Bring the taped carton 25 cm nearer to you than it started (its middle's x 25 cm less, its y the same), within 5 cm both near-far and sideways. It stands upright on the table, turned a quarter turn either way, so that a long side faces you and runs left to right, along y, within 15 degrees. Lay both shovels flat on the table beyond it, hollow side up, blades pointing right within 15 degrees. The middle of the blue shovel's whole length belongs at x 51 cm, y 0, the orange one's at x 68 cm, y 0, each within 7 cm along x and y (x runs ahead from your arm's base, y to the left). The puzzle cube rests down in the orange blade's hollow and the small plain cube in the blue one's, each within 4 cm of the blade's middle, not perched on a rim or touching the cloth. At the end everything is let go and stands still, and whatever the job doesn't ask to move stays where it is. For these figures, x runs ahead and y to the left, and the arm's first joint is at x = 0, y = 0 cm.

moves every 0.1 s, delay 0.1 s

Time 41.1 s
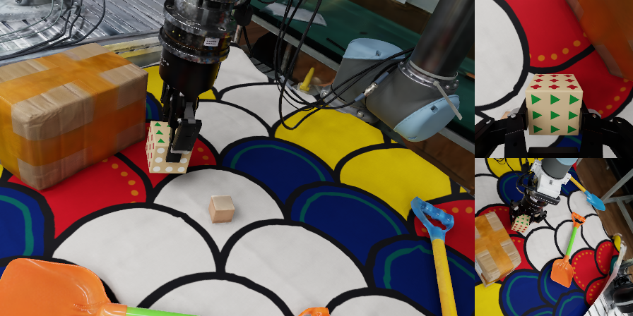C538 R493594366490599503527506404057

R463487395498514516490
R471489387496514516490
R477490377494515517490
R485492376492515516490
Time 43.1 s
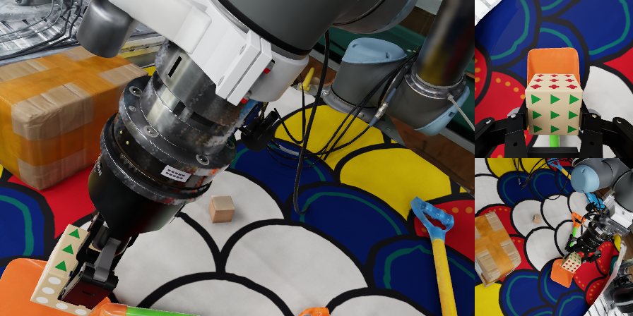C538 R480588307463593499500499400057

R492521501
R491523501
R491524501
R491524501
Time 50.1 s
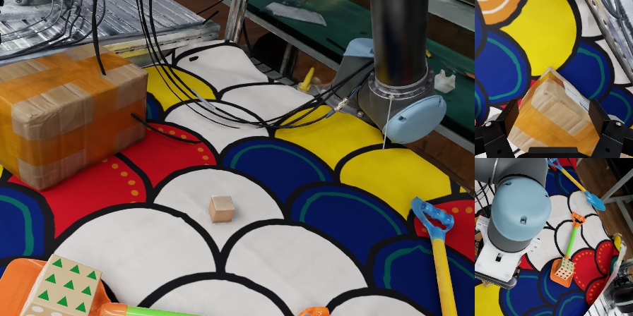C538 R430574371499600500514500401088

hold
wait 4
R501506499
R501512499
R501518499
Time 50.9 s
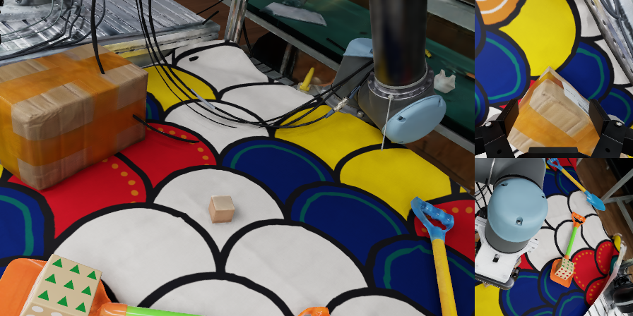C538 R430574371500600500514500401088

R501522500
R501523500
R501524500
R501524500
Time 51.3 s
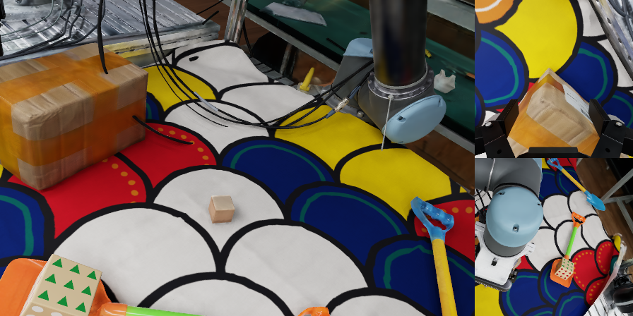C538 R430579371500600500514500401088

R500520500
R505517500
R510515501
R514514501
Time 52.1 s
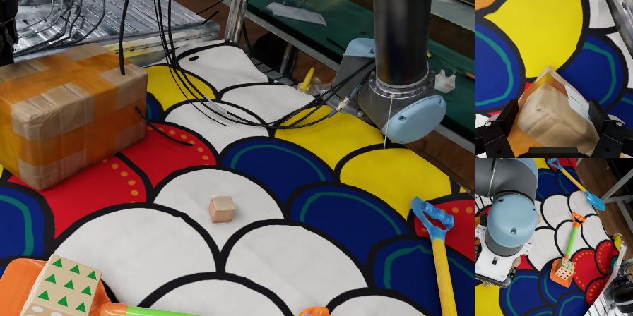C538 R434587372500600500516500401088

R526500496500489500500
R522500496500490500500
R522499496500490500500
R522499496500489500500
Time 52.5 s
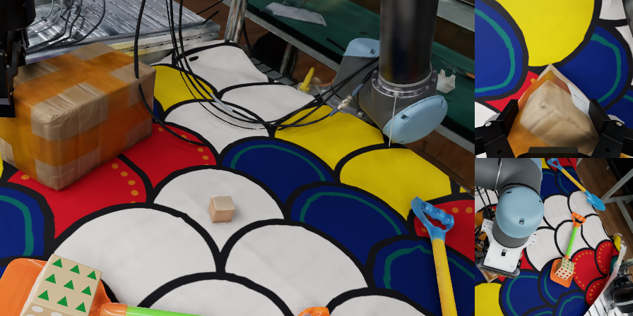C538 R439588371500600500524500403088

R524499497500488500500
R525499497500487500500
R524499497500488500500
R525500498500488500500
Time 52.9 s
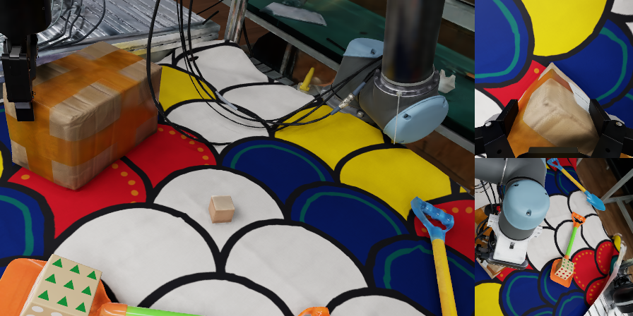C538 R445587370500600500533500406088

R525500498500488500500
R525500499500487500500
R526499499500487500500
R525499500500487500500
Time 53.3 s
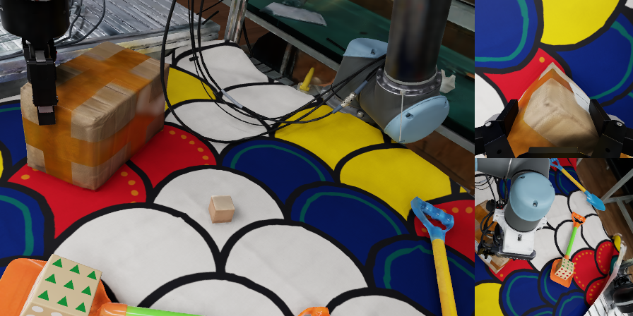C538 R450587370500600500542500409088

R525499501500487500500
R525499502500487500500
R525500502500487500500
R525500503500487500500
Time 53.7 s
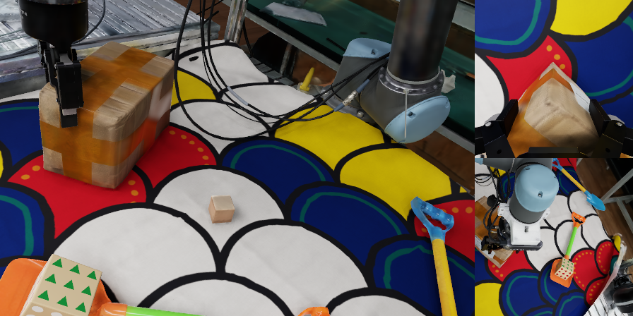C538 R456587370500600500552500415088

R524500503500488500500
R525500503500488501500
R525499504500488501500
R525499505500487501500
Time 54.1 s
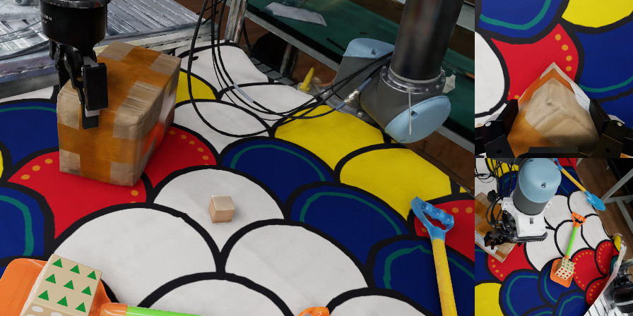C538 R462587371500600500560500420088

R525499506500487500500
R524500506500487500500
R524500507500487500500
R524500507500487500500
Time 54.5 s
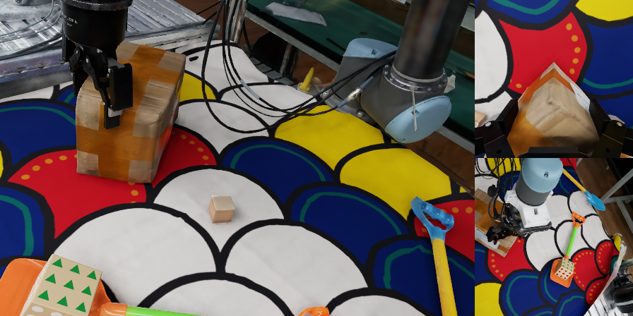C538 R467587372500600500569500427088

R524500508500487500500
R524500509500487500500
R523500509500488500500
R523500509500488500500
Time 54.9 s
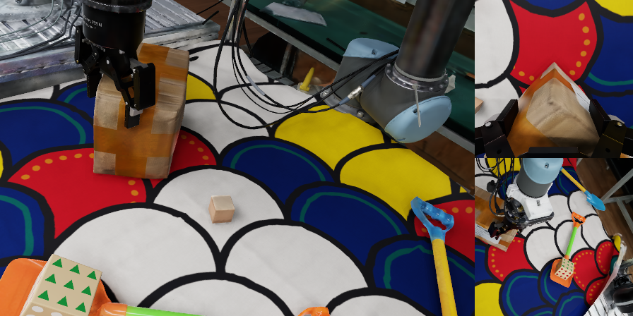C538 R473587374500600500576500435088

R522500510500488500500
R522500511500487500500
R522500512500487500500
R522500512500488500500
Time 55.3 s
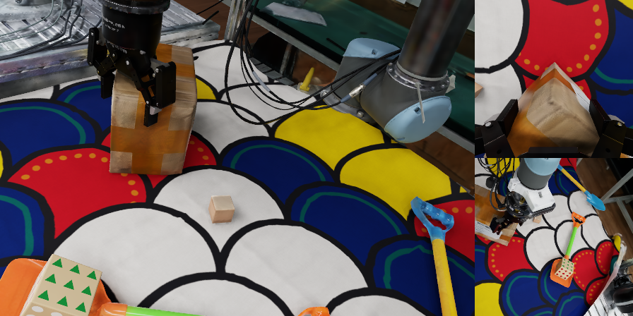C538 R478587376500600500582500443088

R521500513500488500500
R521500513500488500500
R521500514500487500500
R521500515500487500500
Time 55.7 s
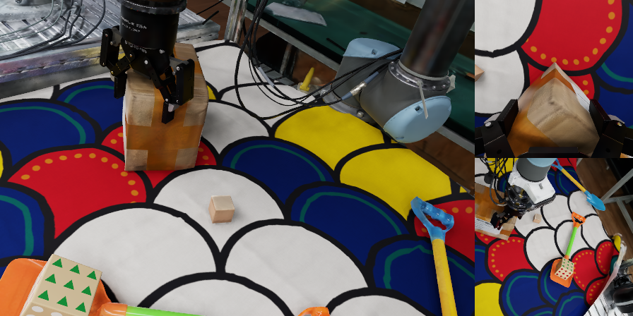C538 R483587379500600500588499452088

R520500514500488501500
R520500515500488501500
R520500516500488501500
R519500517500487500500
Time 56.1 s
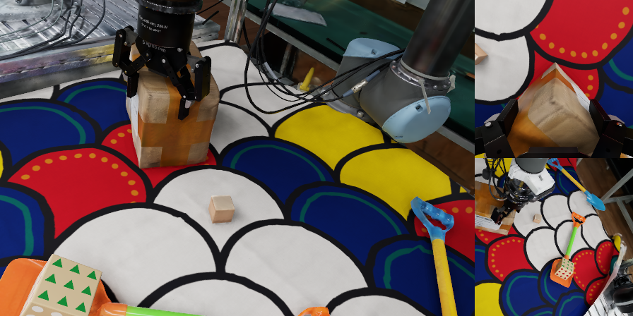C538 R488587382500600499592500461088

R519500518500487500500
R518500517500487500500
R518500518500488500500
R518500518500488500500
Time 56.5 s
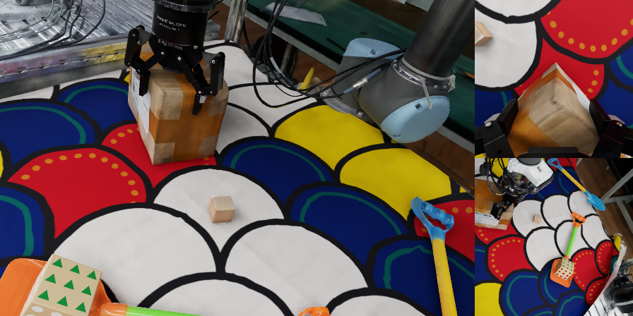C538 R492587386500600499596500471088

R518500519501488500500
R518500519501487500500
R517500519501487500500
R516500520500487500500
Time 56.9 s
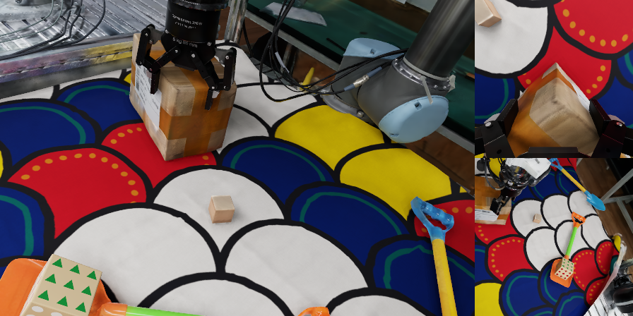C538 R496587390500600499598500481088

R516501520500488500500
R515501521500488500500
R515501521500488500500
R515501521500488500500
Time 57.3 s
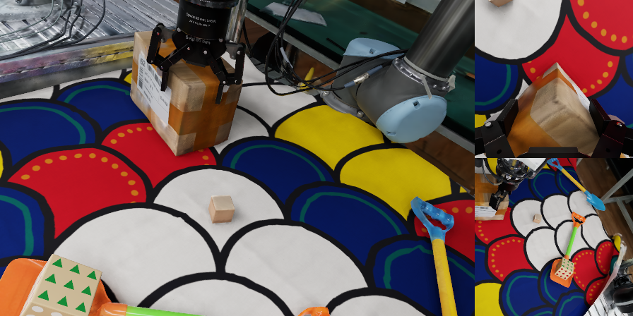C538 R500587395500600499600500492088

R514500521500487500500
R514500522500487500500
R513500522500487500500
R513500523500487500500
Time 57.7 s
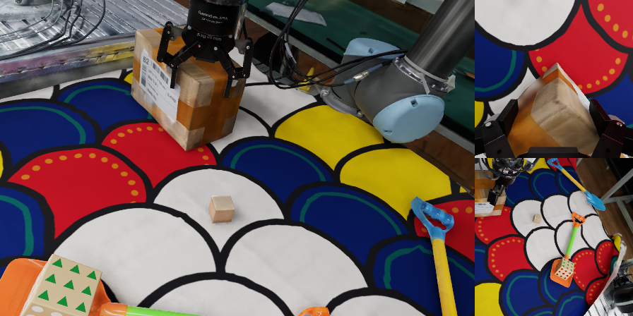C538 R503587400500600499600500502088

R512501522500488500500
R510497512501491500500
R508494503501494500500
R506488498501497500500
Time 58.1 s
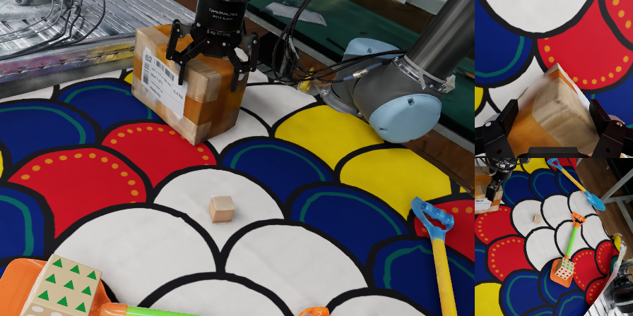C538 R505587404500600499599500512088

R504483497
R501478497
R501476499
R500475500
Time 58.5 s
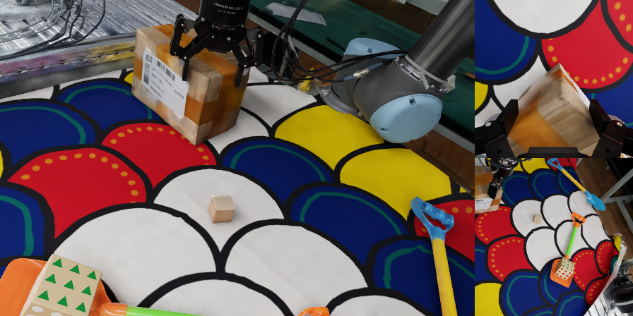C538 R506584404500600500599500514088

R500475500
R500474500
R500477500
R500483500
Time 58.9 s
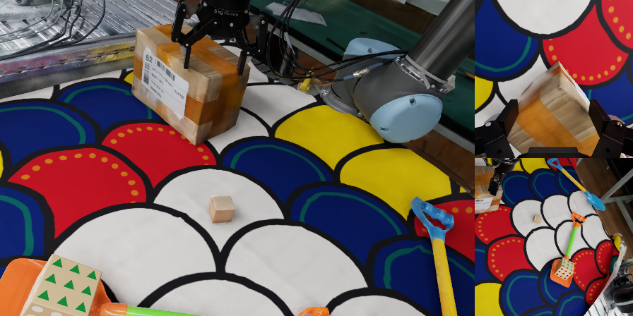C538 R506578404500600500599500514088

R500489500
R500494500
R500497500
hold
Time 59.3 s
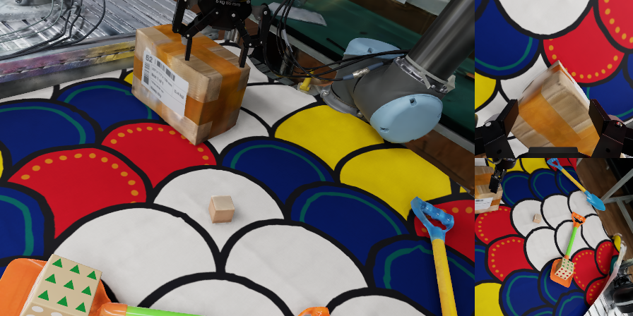C538 R506575404500600500599500514088

hold
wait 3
R497500496500497500500
R489500482500489500500
R477500461500477500500
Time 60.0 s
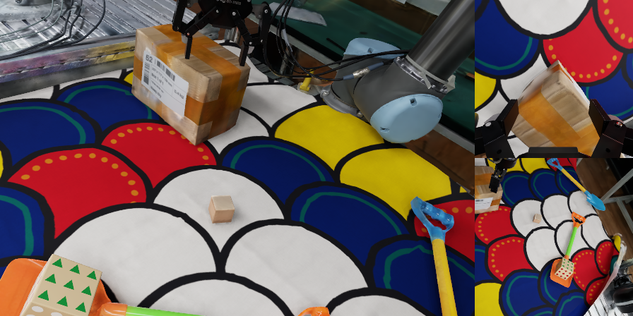C538 R506574403500600500599500515088

R463501433500464500500
R454505403500451500500
R452513374500440500500
R463513394500451500500
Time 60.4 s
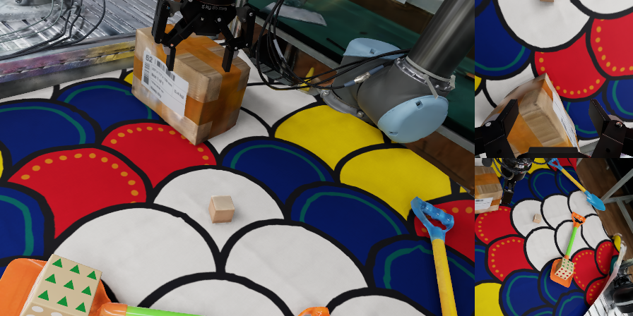C538 R499574390500600500592500540088

R470523375500446500500
R480534359500442500500
R487530385500454500500
R498539369500449500500
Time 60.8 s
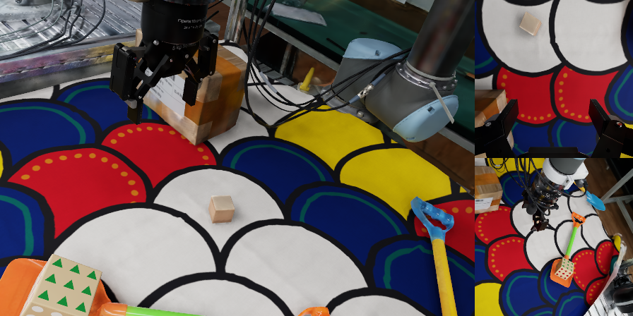C538 R490579360500600500564500577088

R502531404500463499500
R511539392500459499500
R519544389500458499500
R525546390500459500500
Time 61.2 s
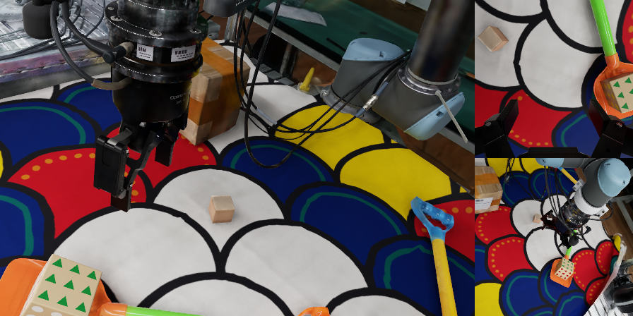C538 R491587333500600500532500595088

R525540408500466500500
R519529436500477500500
R512518462500486500500
R506510481500493500500
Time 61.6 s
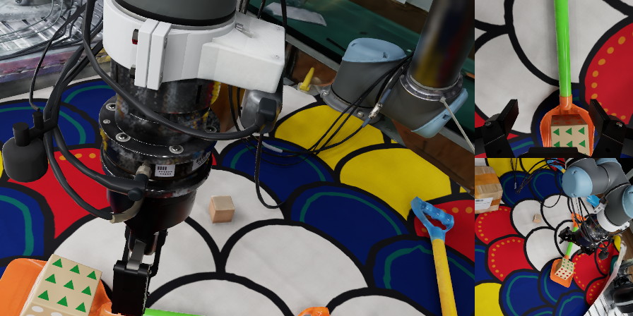C538 R496596310500600500504500600088

R503505491500496500500
R501503496
R501502498
hold
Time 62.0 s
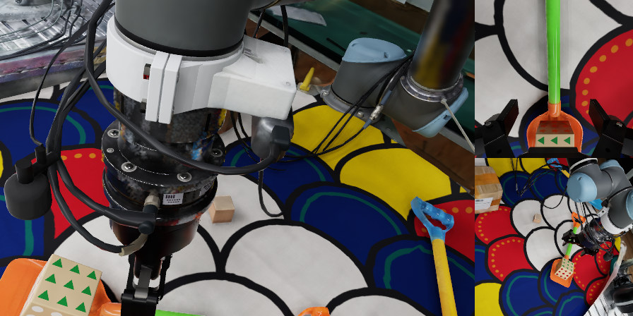C538 R497598307500600500499500600088

hold
hold
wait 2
R499506501500501500465
R499512501500501500465
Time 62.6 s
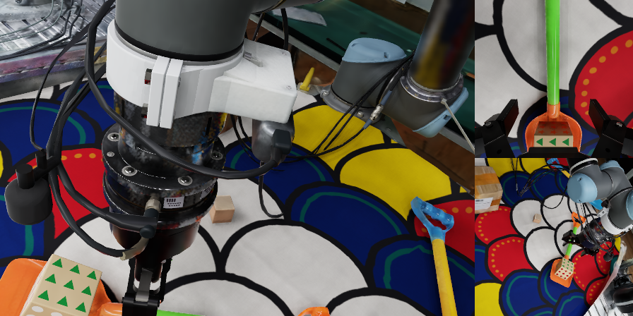C538 R497598307500600500499500600088

R499518501500500500465
R500522501
R500524501500500500472
R500523501500500500488
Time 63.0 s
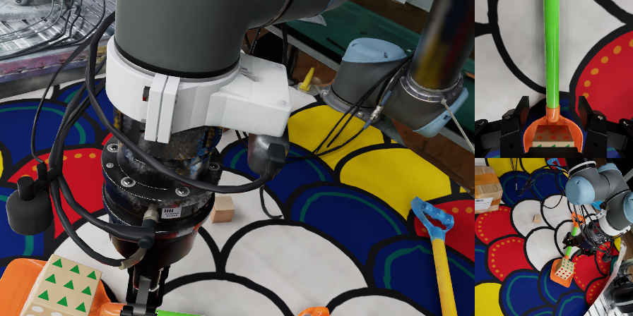C538 R497602306500600500499500600059

R500522501
R500519502
R500518502
R500516502
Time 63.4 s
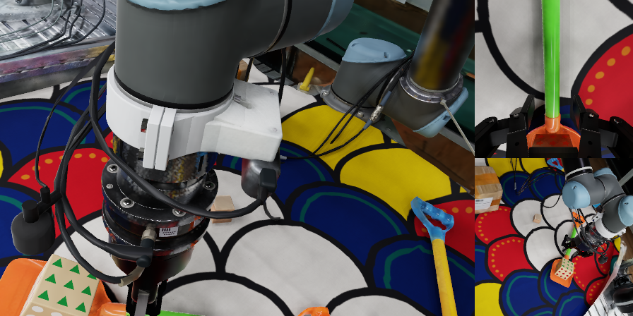C538 R497607306500600500499500600053

R500513502
R500509501500500499460
R500506501500500499460
R500503501500500499460
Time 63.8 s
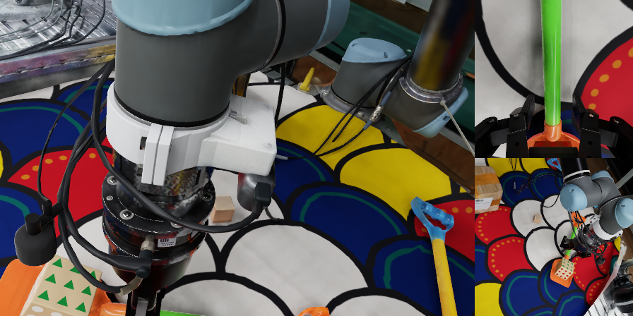C538 R497610307500600500499500600053

R501502501
R500501501500500500460
R500501501500500500470
R500501501501500500481
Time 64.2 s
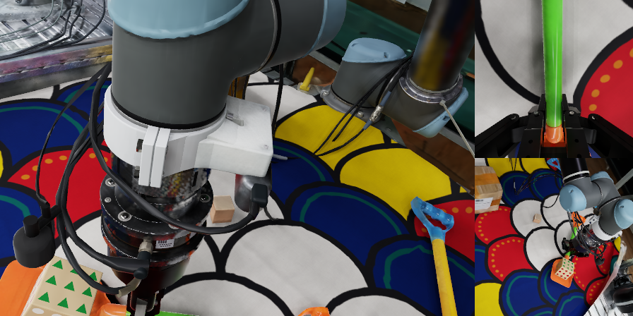C538 R497610307500600500499500600020

R500501501501500500481
R500501501501500500481
hold
hold
hold
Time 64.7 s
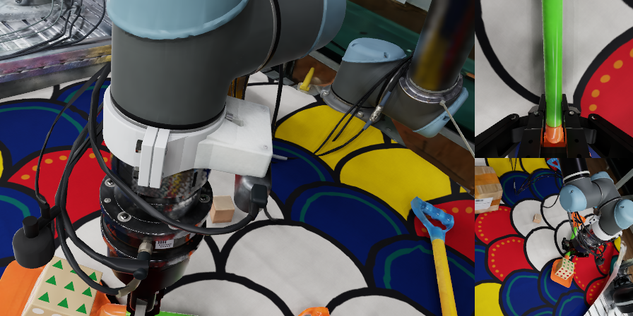C538 R497610307500600500499500600020

hold
R500495501
R500489501
R500483501
R500477499
R500473499
R500478499
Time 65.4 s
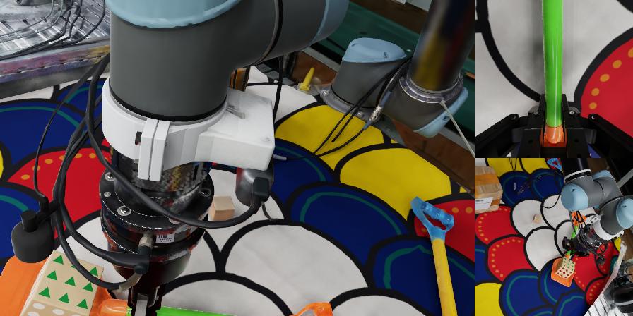C538 R497608307501600501499499600020

R500484499
R500489499
R500493499
R499495499
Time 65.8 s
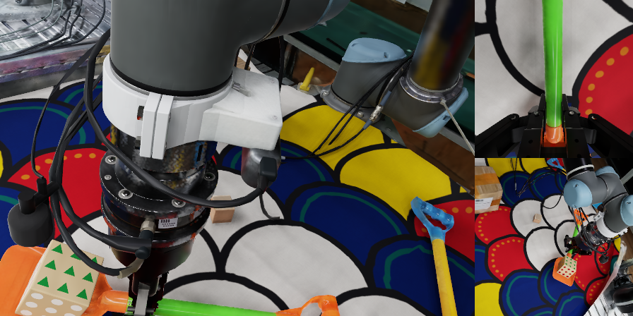C538 R497604307501600501499499600020

R499498499
hold
hold
hold
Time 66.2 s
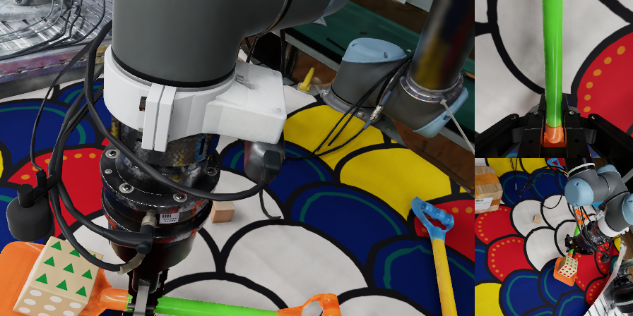C538 R497602307500600500499500600020

hold
R496501503500503500490
R484501512500511500490
R467501524500523500490
R448501539500536500490
R434501552500546500490
R427501561500553500490
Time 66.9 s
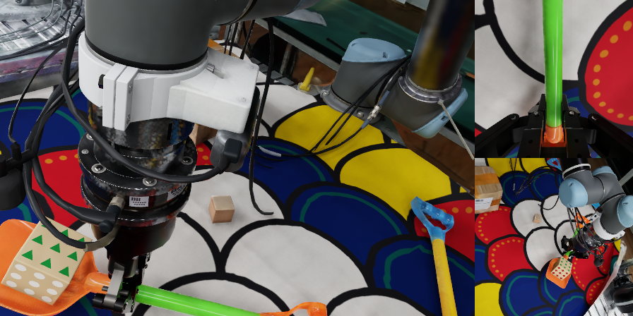C538 R490602311500600500515500599020

R427500565500554500490
R434500561500550499490
R449500549500539499490
R466500534500526499490
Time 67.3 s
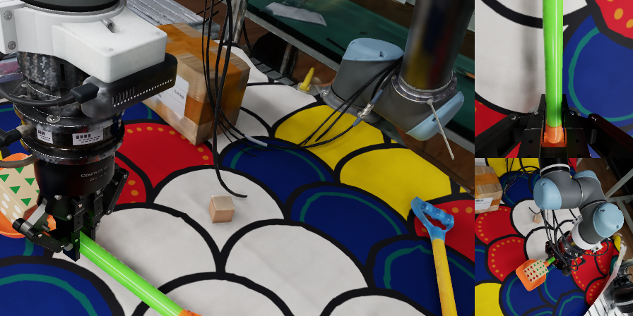C538 R473602326500600500555500584020

R481501521500516500490
R490501511500508500490
R496501506500504500490
R498501503
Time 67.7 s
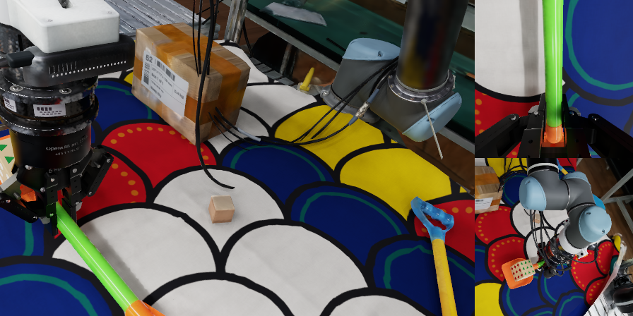C538 R466602332500600500568500573020

R499501502
hold
hold
hold
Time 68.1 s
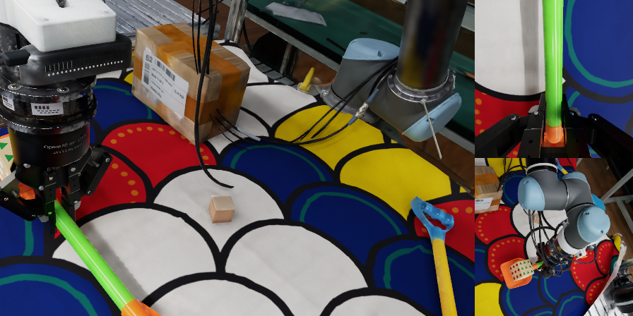C538 R466602332500600500569500572020

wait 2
R501506500
R501512500
R501518500
R500521499
R500521499
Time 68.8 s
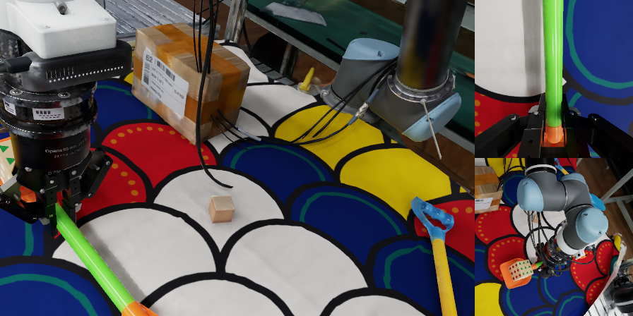C538 R466604333500600500569500572020

R500520499
R500514499500500500525
R500510500500500500525
R500506500500500500525
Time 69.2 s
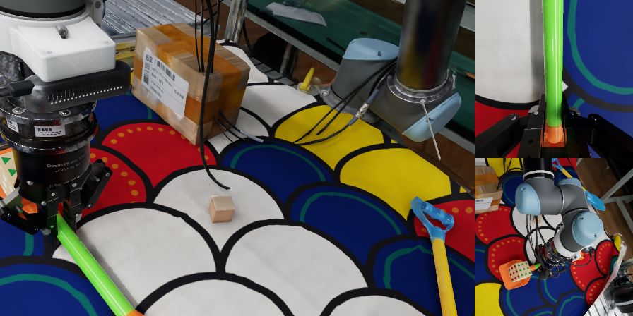C538 R466609333500600500569500572020

R500503500500500500525
R500502500500500500524
R500502500500500500508
hold
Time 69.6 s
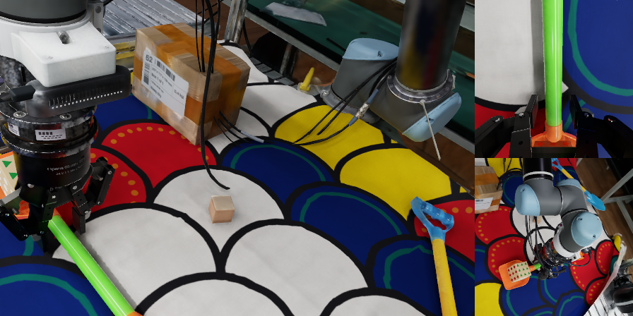C538 R466610333500600500569500572045

hold
hold
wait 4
R500493500500500500509
R500487500500500500509
